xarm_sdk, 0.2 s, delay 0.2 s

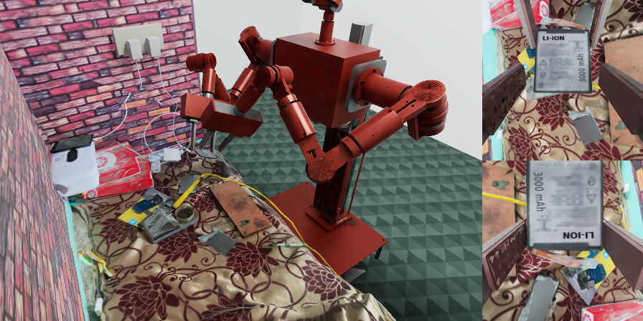R 435 -78 244, 41 47 -78, 91 -16 38, 63. L 429 -23 280, 29 -48 -83, -90 15 -40, 63. Camera 819 717 793, -46 -68 -56, -83 56 0
right.set_servo_cartesian([435.1, -78.1, 244.5, 153.8, -29.4, 93.4])
right.set_gripper_position(568)
left.set_servo_cartesian([429.2, -22.8, 279.8, -154.0, -23.2, -110.4])
left.set_gripper_position(571)

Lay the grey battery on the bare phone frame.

right.set_servo_cartesian([435.1, -78.0, 244.4, 153.9, -29.3, 93.4])
right.set_gripper_position(474)
left.set_servo_cartesian([421.7, -11.8, 307.4, -153.9, -22.9, -110.2])
left.set_gripper_position(384)
